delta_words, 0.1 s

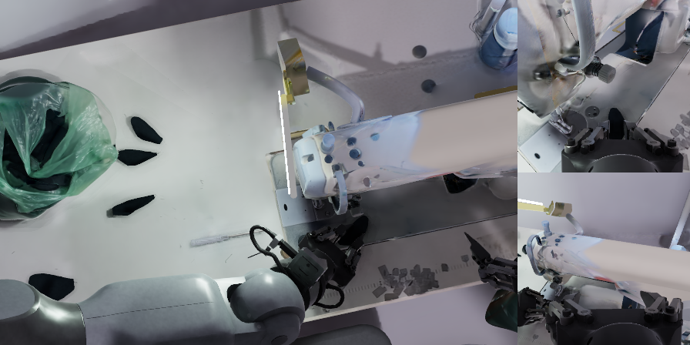R 311 1085 283, -37 58 73, 88 -2 47, 89. L 151 1300 320, 50 67 56, 74 0 -67, 22. Camera 1321, 0 95 31, 100 0 0

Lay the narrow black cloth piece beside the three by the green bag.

L left 2 up 13 near 6 tipaway 0 close 14
